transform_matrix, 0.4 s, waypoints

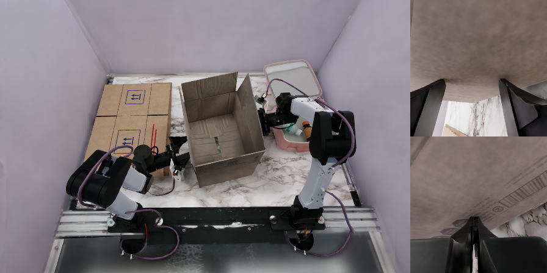R 326 -138 104, -7 96 -27, 78 -12 -61, 0. L 267 105 102, 36 -93 -7, -49 -12 -87, 74. Camera -114 44 854, 49 -1 -87, -1 -100 0
right matrix: 0.620 0.782 -0.066 0.326 0.252 -0.119 0.960 -0.138 0.743 -0.612 -0.271 0.104; gripper: 0.000
left matrix: -0.795 -0.486 0.363 0.267 -0.350 -0.123 -0.929 0.105 0.496 -0.865 -0.072 0.102; gripper: 0.074

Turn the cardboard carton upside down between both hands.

right matrix: 0.666 0.744 -0.050 0.318 0.178 -0.093 0.980 -0.126 0.724 -0.661 -0.194 0.176
left matrix: -0.715 -0.657 0.240 0.261 -0.237 -0.095 -0.967 0.096 0.658 -0.748 -0.088 0.178; gripper: 0.075
